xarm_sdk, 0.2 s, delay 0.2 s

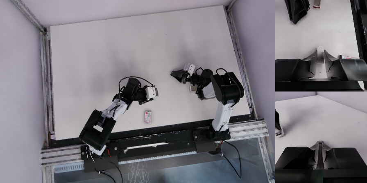R 374 -163 20, 54 83 -13, 84 -54 0, 11. L 253 -12 39, 0 -86 -50, -100 0 1, 22. Camera 61 96 1163, 20 -3 -98, -14 -99 0
right.set_servo_cartesian([373.9, -163.0, 20.5, 179.8, -82.4, 57.4])
right.set_gripper_position(103)
left.set_servo_cartesian([253.4, -12.4, 39.1, 178.3, -59.7, -88.3])
left.set_gripper_position(196)

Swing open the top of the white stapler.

right.set_servo_cartesian([372.3, -162.5, 20.7, 181.4, -82.5, 56.1])
right.set_gripper_position(25)
left.set_servo_cartesian([253.2, -12.6, 39.3, 178.3, -59.7, -88.2])
left.set_gripper_position(0)
